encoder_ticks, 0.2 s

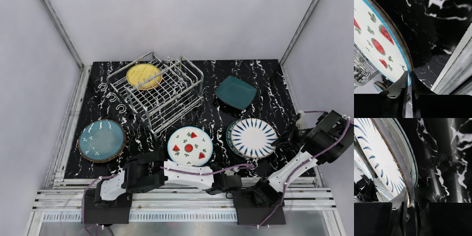R joints -49 114 69 -67 -40 -33, 226 -416 55, 27 64 -72, -30 -65 -70, 6. L joints -88 127 91 -56 -38 -4, 121 -57 42, 61 6 -79, -78 -9 -62, 4. Camera -169 11 963, 50 1 -86, 0 -100 -1
1492,3349,2831,1283,1597,1678,6,1047,3497,3081,1410,1620,2001,4

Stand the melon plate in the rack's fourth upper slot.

1481,3323,2825,1251,1527,1696,0,1033,3473,3078,1414,1643,2005,0
